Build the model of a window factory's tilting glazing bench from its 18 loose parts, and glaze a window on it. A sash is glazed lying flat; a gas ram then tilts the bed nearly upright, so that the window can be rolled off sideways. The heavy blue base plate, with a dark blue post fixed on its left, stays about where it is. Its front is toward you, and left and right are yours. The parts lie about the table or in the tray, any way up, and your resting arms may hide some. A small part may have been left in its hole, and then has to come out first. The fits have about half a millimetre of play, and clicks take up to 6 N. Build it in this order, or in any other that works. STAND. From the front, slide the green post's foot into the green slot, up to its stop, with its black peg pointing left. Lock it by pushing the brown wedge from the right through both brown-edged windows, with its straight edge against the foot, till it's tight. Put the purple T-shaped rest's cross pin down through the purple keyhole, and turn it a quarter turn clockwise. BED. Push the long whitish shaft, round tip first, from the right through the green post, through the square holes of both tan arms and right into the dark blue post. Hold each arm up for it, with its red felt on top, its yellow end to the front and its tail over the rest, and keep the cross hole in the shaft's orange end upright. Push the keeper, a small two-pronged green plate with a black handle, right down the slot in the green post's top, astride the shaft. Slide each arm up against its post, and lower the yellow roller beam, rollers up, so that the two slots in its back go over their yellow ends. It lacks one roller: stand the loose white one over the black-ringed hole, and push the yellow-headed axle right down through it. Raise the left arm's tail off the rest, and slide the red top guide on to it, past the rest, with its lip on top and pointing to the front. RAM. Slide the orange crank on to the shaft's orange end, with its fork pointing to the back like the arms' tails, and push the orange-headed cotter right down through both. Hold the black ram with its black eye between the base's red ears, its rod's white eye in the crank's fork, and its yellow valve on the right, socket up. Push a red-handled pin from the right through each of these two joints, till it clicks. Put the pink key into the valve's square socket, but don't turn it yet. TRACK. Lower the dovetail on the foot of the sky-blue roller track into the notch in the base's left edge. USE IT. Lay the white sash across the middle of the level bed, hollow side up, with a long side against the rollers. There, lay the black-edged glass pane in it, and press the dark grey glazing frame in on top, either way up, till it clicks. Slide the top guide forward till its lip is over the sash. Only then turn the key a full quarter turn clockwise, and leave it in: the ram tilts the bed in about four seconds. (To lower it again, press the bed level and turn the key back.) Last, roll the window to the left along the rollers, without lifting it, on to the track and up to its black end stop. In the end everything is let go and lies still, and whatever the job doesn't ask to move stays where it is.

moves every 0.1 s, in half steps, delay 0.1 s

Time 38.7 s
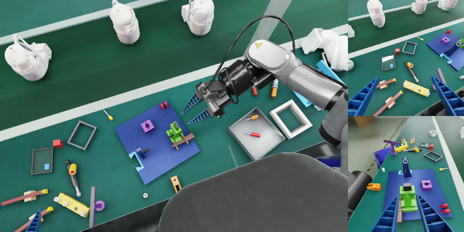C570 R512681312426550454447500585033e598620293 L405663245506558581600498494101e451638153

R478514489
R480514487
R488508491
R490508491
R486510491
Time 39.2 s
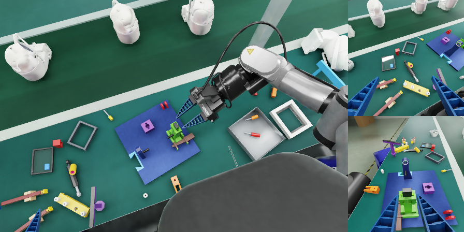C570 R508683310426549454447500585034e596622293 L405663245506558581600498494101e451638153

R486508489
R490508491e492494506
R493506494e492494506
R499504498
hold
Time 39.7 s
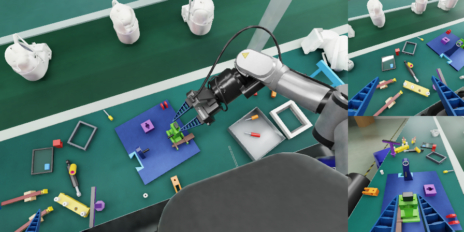C570 R505685308426549454447500585034e595622294 L405663245506558581600498494101e451638153

R500500502500500500465
R500502502500500500465
R500500500500500500478
R498500500500500500481
R500500500500500500481
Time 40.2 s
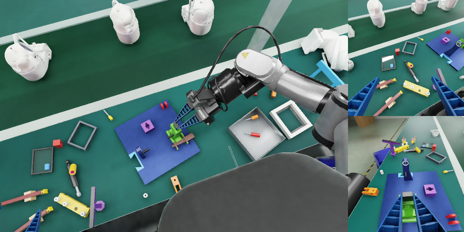C570 R505685308426549454447500585019e595622294 L405663245506558581600498494101e451638153

R500500500500500500481
R500492500
R500486500
R500480500
R500480500
R500478502
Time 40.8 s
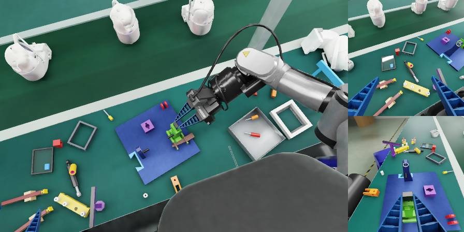C570 R505683308426549454447500585019e596621294 L405663245506558581600498494101e451638153

R500478502
R500478500
R500478500
R498486501
R497494503
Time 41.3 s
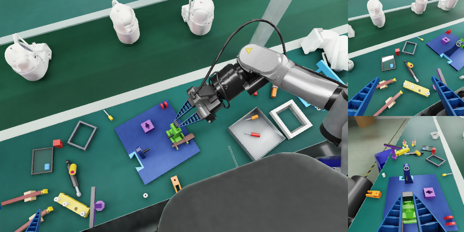C570 R506678307426549454447500585019e598619294 L405663245506558581600498494101e451638153

hold
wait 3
R500496498504494501490e500498500
R508492494520482503490e504494501
R514486491541468508490e512488501
R524480493557456509490e519484498
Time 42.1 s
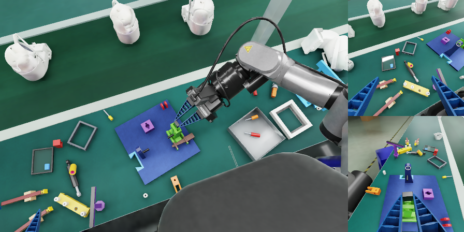C570 R506677307430553453439490579019e598618295 L405663245506558581600498494101e451638153

R533480501566448507490e521482499
R533476516573446505490e521480499
R532474530573448503490e521480499
R529474535566454501490e519482498
R525478534551464500490e515486497
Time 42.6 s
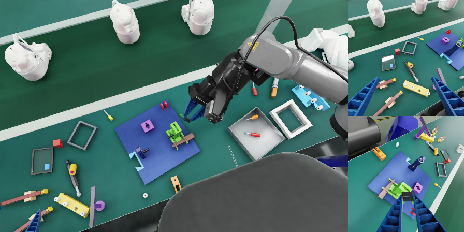C570 R514672311447577465415453525019e603613294 L405663245506558581600498494101e451638153

R515484524533478499490e511490498
R508492510515492499490e507496497
R504498501
R504502499
R504502501
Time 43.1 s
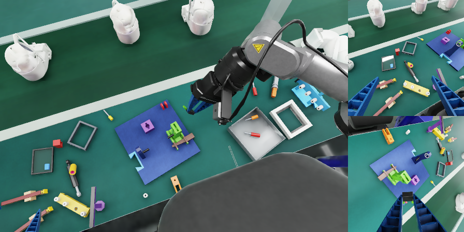C570 R516669315451583474413450504019e604612294 L405663245506558581600498494101e451638153

R504502501
hold
hold
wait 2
R500506500e500504498
R501518504506496501490e501512496
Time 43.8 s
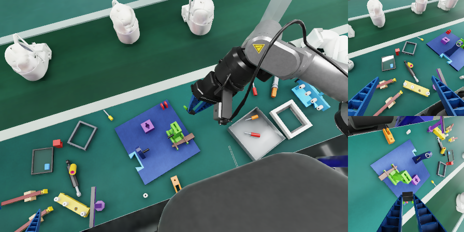C570 R517670315452584474413451504019e605612294 L405663245506558581600498494101e451638153

R503536507512492501490e500522490
R504554507518488500490e501532486
R504566507525484500490e501540480
R504576507529480500490e502546474
R504580507533478501490e503552468
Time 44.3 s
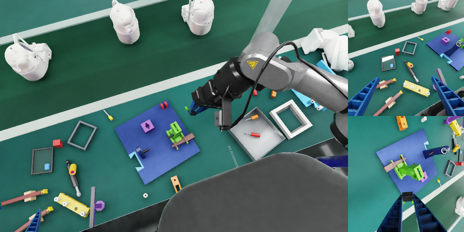C570 R519682318455588485413453486019e605619290 L405663245506558581600498494101e451638153

R509582506535476500490e505554462
R509580504535474498490e504556456
R510576502536474496490e503556451
R510568500538474496490e504554446
R513562499536476496490e507550442
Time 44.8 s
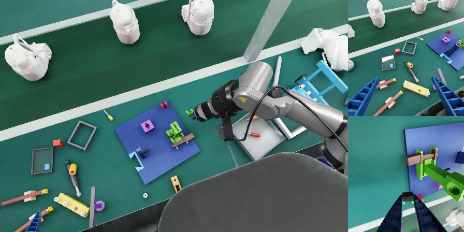C570 R522701322459591506420466451019e606632280 L405663245506558581600498494101e451638153

R513554497534476494490e505544442
R513544497532478493490e505538444
R513534495530480493490e504532446
R513528495527484492490e503526451
R510522494520486494490e501522459
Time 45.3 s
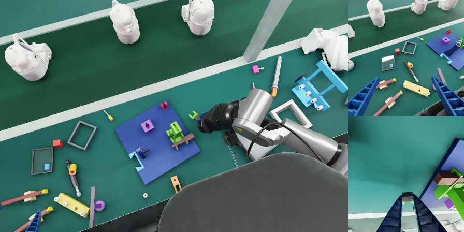C570 R526713323462589526431492429019e607641267 L405663245506558581600498494101e451638153

R507514496513490495490e501516469
R505508497509496498490e500508482
Re500504492
R497500497
R496500499
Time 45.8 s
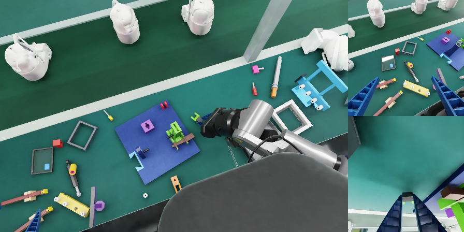C570 R528715323463587532435501424019e608644261 L405663245506558581600498494101e451638153

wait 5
R498502500
R498504500
R500506500
R500508500
R500506500
R500506498
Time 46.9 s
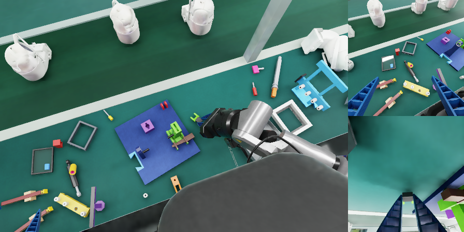C570 R528716323463587532435500424019e607644261 L405663245506558581600498494101e451638153

R500506500
R500508498
R500508498
R500506498
R502504499
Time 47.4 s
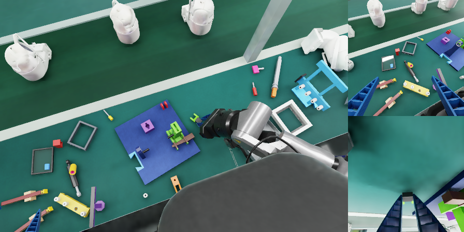C570 R527718323463587532435500424019e607645261 L405663245506558581600498494101e451638153

hold
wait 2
R500500500500500500514
R500500500500500500507
R500500500500500500505
hold
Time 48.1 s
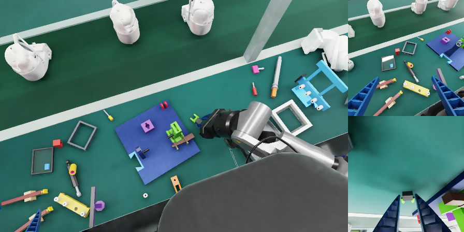C570 R527718322463587532435500424027e607645261 L405663245506558581600498494101e451638153

R503488497
R508478494
R512474493
R510482494
R505490497
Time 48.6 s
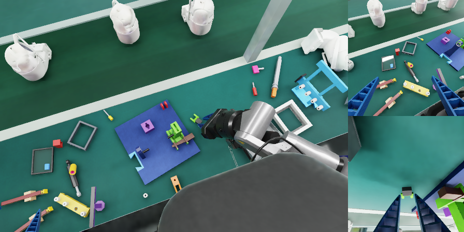C570 R529714321463587532435501424026e609643260 L405663245506558581600498494101e451638153

R502496499
hold
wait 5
L503500503e503498497
L517500508504502499500e509494490
L536500514509504496500e519486480
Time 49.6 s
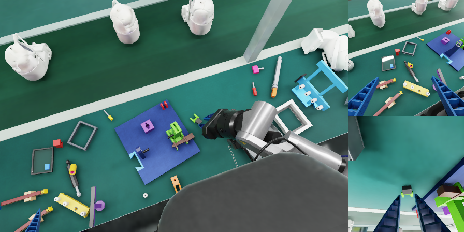C570 R529713321463587532435500424026e610643260 L406663245506558581600499493101e452638153

L553502520514504493500e531478470
L564500523516502491500e539472464
L573498521520496486500e546464459
L574492519522490483500e553456459
L567492511521484478500e555450459
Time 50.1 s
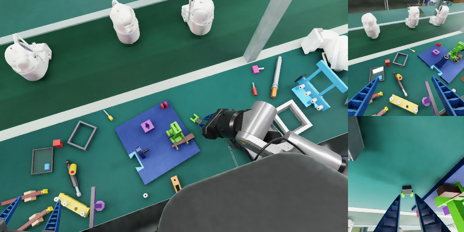C570 R529713321463587532435500424026e610643260 L419661251509543590600493493101e460631145

L556490505518478477500e554446463
L542492497514472475500e555444467
L529494490512468474500e553444473
L516502483508464475500e550444479
L509506478503464478500e545448484
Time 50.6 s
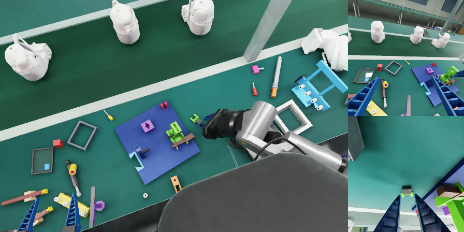C570 R529713321463587532435500424026e610643260 L429658251494529596595473514101e473618137

L503508476498470481500e538456488
L501508480497476485500e526466494
L501506486500486492500e515480495
L503504495501494496500e508492500
hold
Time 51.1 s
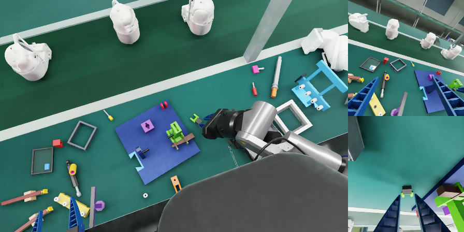C570 R529713321463587532435500424026e610643260 L430660247478530593586462533101e481609135

hold
hold
hold
L498500501e494500499
L492496508502498499500e488504499
L485490519509496498500e479514501
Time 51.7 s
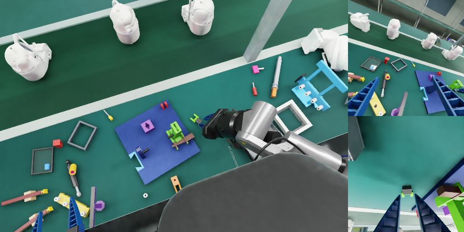C570 R529713321463587532435500424026e610643260 L429660247477530592586462534101e480610135

L479486530511492498500e472524504
L473488537511490496500e464530506
L471486545513490495500e455536510
L468494550512488493500e445542514
L469504552509488490500e440544519
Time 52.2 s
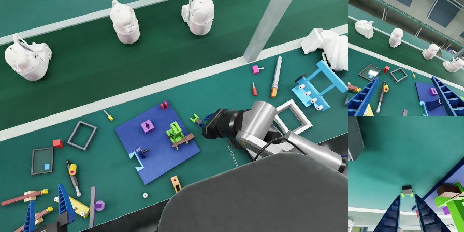C570 R529713321463587532435500424026e610643260 L422657255469522592581456538101e472616136

L475514556505490487500e435546524
L481528557499492485500e429546531
L490542559491494484500e425546538
L505554559484498482500e424544546
L521564558477504482500e422538552
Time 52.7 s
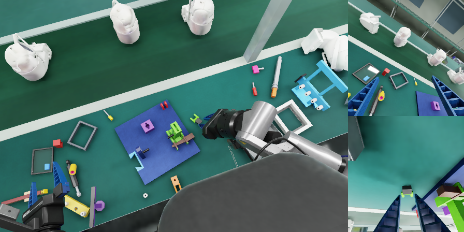C570 R529713321463587532435500424026e610643260 L417664269464529589571447546101e455627144

L535572551471512485500e421534558
L548578542464518488500e422528562
L557580530459522491500e423520566
L564578515454528494500e424514571
L566572499451534497500e430506572
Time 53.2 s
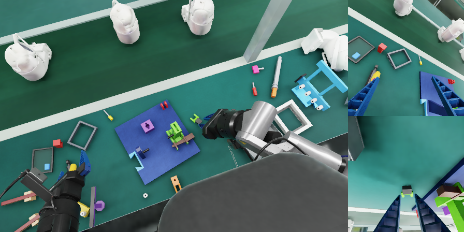C570 R529713321463587532435500424026e610643260 L428685278480560577572455554101e436634158

L562562481451538501500e434498571
L554554463450540505500e439492570
L542544450451540507500e443486567
L530532441453540508500e448480564
L515520434455540508500e455478559
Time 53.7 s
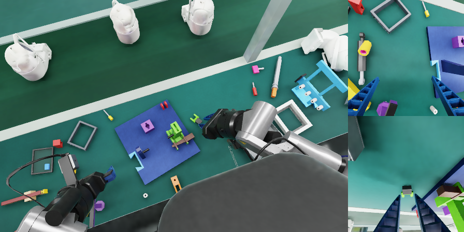C570 R529713321463587532435500424026e610643260 L442700268500589546589479541101e421633175

L503508433457538509500e461476553
L494500435461534509500e466476550
L489492442465530508500e472476543
L487490448470526507500e478478534
L485488460476520507500e484482527
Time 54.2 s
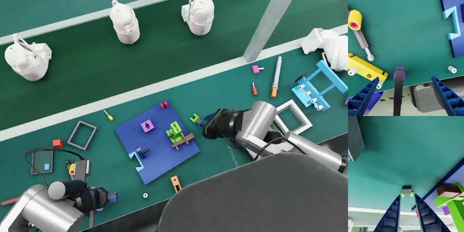C570 R529713321463587532435500424026e610643260 L443702251502599511599496516101e412627187

L486490470483514504500e488486518
L491492484491508502500e492490508
L496496493e497494503
L499498498
hold
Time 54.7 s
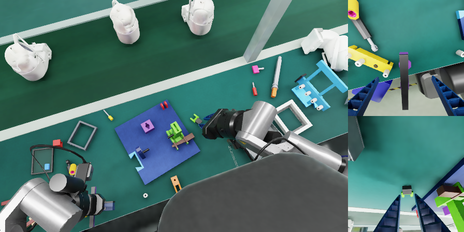C570 R529713321463587532435500424026e610643260 L441700245500600500600500507101e410625190

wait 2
L498500500500502500460
L498500500500500500460
L500500500500500500460
L500500500500500500460
L500500500500500500472
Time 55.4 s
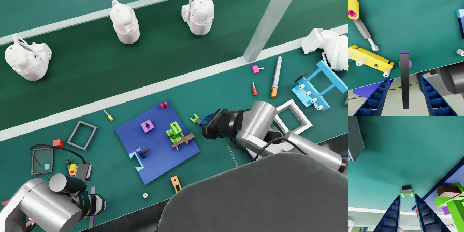C570 R529713321463587532435500424026e610643260 L441700245500600500600500507050e410624190

L500500500500500500487
hold
hold
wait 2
L500512500
L500524500
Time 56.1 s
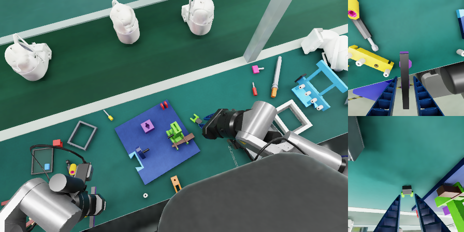C570 R529713321463587532435500424026e610643260 L441700245500600500600500507030e410624190

L500530500
L500528500
L500518500
L500518498
L498520500e500500502
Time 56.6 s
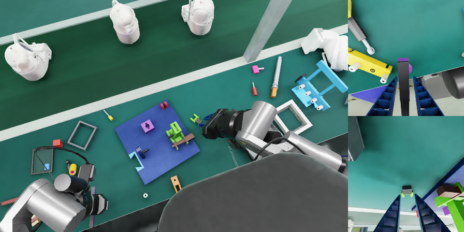C570 R529713321463587532435500424026e610643260 L441706245500600500600500507030e411627190

L499516498e498498501
L496514501
L498516501
L500516500
L500514500
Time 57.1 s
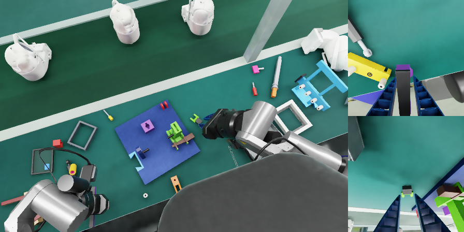C570 R529713321463587532435500424026e610643260 L441710245500600500600500507030e412627190

L500512500
L500508500
L498504500
L498502500500500500470
L498502500500500500470
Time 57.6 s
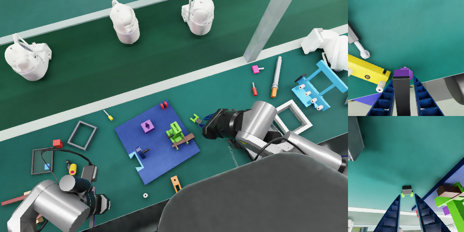C570 R529713321463587532435500424026e610643260 L441711245500600500600500507024e412628190

L498502500500500500483
L498500500500500502487
L498500500500498502487
L498502500500500500487
L500488500
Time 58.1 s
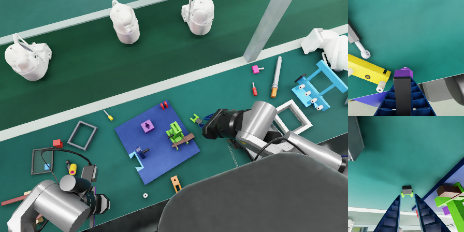C570 R529713321463587532435500424026e610643260 L441711245500600500600500507014e412628190

L500476500
L500480502
L499480504
L500474502
L499478504
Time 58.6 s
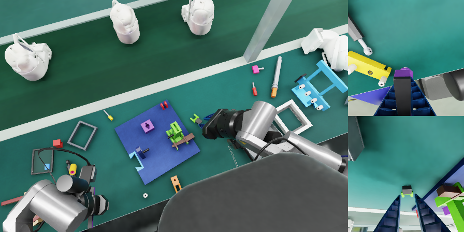C570 R529713321463587532435500424026e610643260 L441708245500600500600500507014e411627190

L499490504
L500496502
hold
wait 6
L500500508500498500490e501504506
L497500530500494500490e502508525
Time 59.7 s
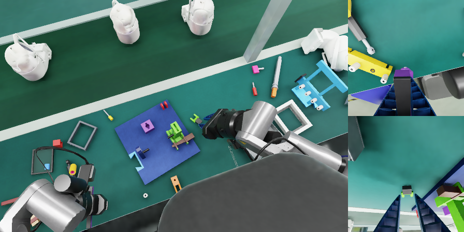C570 R529713321463587532435500424026e610643260 L441705245500600500600500507014e411626192

L497500559500488498490e503514550
L499496586501484496490e505516575
L504486608501482496490e509512594
L510474624499482494490e513504612
L521462632500482492490e519494621
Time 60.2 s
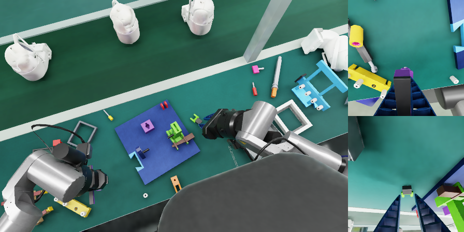C570 R529713321463587532435500424026e610643260 L441703264503600500598497520014e412628207

L529448630499482494490e525482623
L538440622499486494490e530472618
L541436608499490494490e533464604
L539440589499492496490e533462588
L532450565499494498490e528468564
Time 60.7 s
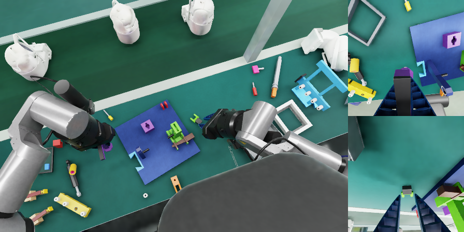C570 R529713321463587532435500424026e610643260 L449690294510600499594491533014e418623234

L520470537e518480537
L507490514e507492514
L502500500
hold
hold
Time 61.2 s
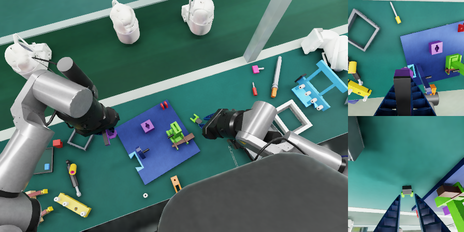C570 R529713321463587532435500424026e610643260 L452684301510599499593491535014e423619243

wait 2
L515510508498496500490e508504508
L549532528498488500490e536508533
L587556551497484503490e568510559
L605570559498482510490e598506574
L603566559501482515490e607500570
L581552548502488517490e598496554
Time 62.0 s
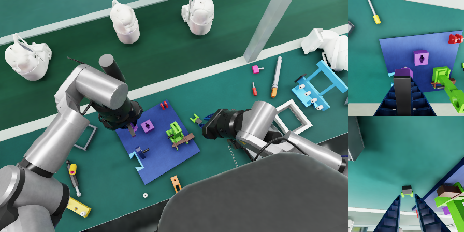C570 R529713321463587532435500424026e610643260 L470696310507600498588495548014e436620253

L550530532503494513490e566494534
L517512514503498507490e526496512
L499502504
hold
hold
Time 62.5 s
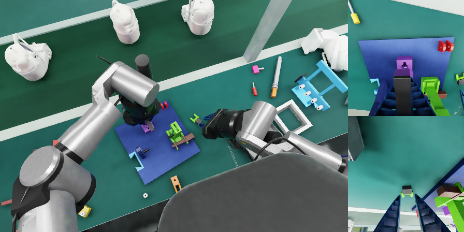C570 R529713321463587532435500424026e610643260 L479701315500600500586500551014e448620260

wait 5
L500506500
L500508498
L501508496
L500508498
L502510499
L500510498
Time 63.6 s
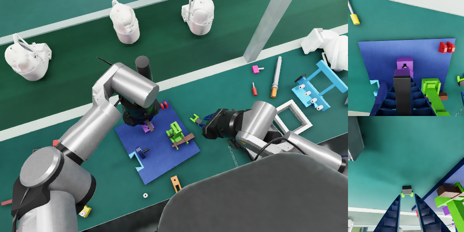C570 R529713321463587532435500424026e610643260 L478703315499600500586500551014e448620260

L500508498
L500508498
L500510498
L500510500
L502510500
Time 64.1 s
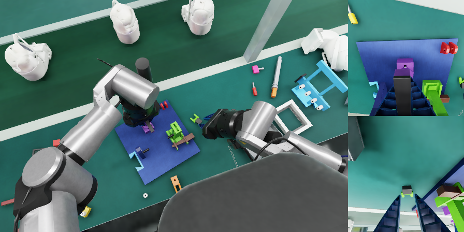C570 R529713321463587532435500424026e610643260 L478704315499600500586500551014e449621260

L502506499
L502506499
L500506500
L500508500
L502508499
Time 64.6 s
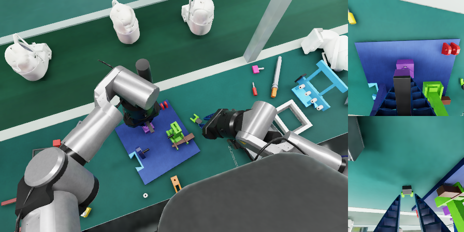C570 R529713321463587532435500424026e610643260 L478706315499600500586501551014e450621260

L502506499e497492503
L502504499e497492503
hold
hold
hold
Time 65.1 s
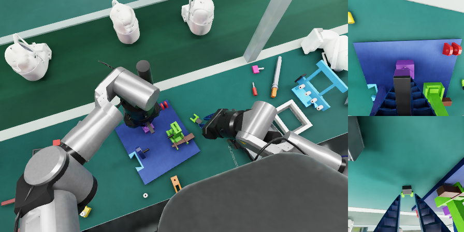C570 R529713321463587532435500424026e610643260 L478707315499600500586501551014e450621260

L500504500
L500506500
L500508500
L502508499
L502508499
L500506500
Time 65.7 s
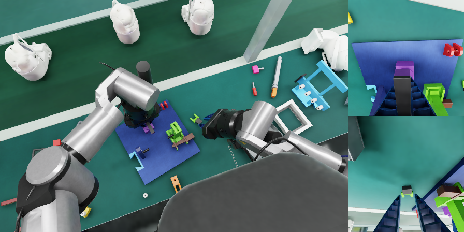C570 R529713321463587532435500424026e610643260 L478708315499600500586501551014e450621260

L500504500
hold
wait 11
L500504500500518498490
L500504500500538498490
L502504499500546500490
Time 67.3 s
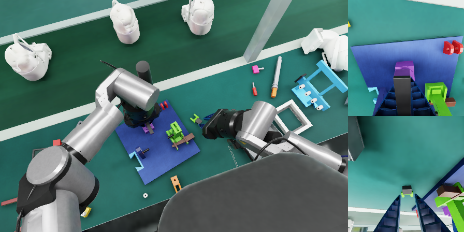C570 R529713321463587532435500424026e610643260 L478708315500600500590500543014e450621260

L502504500500546500490
L502504500500548500490
L502504499500546500490
L502504499500546500490
L502504500500548500490
